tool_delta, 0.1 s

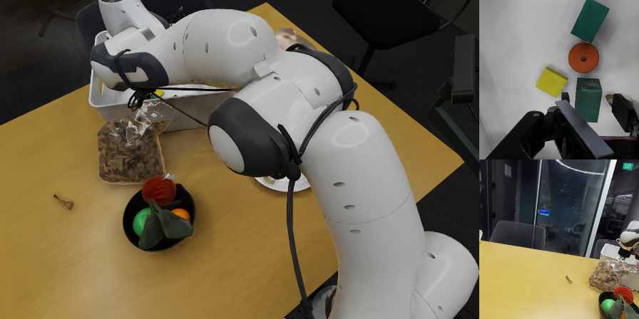R -271 712 625, -7 99 9, -6 9 -99, 46. Camera 763, 0 87 49, 100 0 0

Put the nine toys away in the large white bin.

R507502451500500500499
